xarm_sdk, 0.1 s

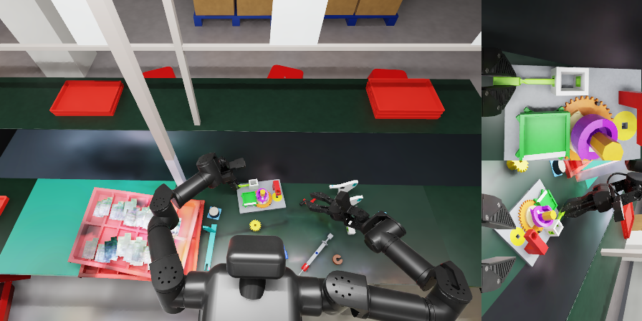R 422 -267 183, 54 65 -53, 77 -64 0, 38. L 553 82 41, 5 -30 -95, -99 -17 0, 12. Camera -89 12 1319, 53 3 -85, 3 -100 -2
right.set_servo_cartesian([422.1, -266.6, 183.1, 179.9, -58.1, 50.4])
right.set_gripper_position(298)
left.set_servo_cartesian([553.1, 81.5, 41.4, -179.8, -17.6, -80.5])
left.set_gripper_position(94)

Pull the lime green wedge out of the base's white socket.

right.set_servo_cartesian([422.3, -266.7, 183.2, 180.0, -58.1, 50.3])
right.set_gripper_position(305)
left.set_servo_cartesian([552.3, 88.6, 42.5, -179.7, -17.6, -80.5])
left.set_gripper_position(0)
